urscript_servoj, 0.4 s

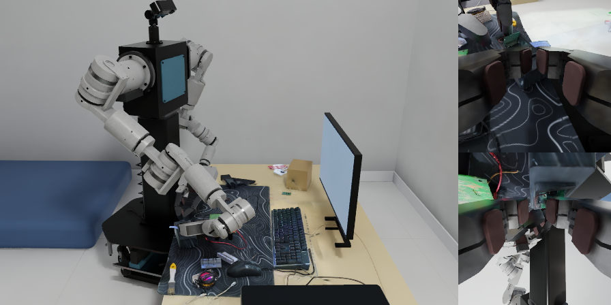R joints 143 -91 -16 -26 147 -121 -154, 262 -243 68, -55 70 -45, -80 -60 3, 37. L joints -65 -90 147 -109 -23 48 55, 187 -183 59, 3 -88 -47, -100 0 -7, 21. Camera 940 -1678 962, -32 88 -34, 94 34 0
servoj([2.4983, -1.5897, -0.2822, -0.4573, 2.5654, -2.1174, -2.6793]) # right
rq_move(163) # right
servoj([-1.1259, -1.5780, 2.5612, -1.9015, -0.4033, 0.8308, 0.9589]) # left
rq_move(203) # left

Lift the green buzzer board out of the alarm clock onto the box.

servoj([-1.1841, -1.4660, 2.5399, -1.7005, -1.0983, 0.4775, 1.4674]) # left
rq_move(156) # left
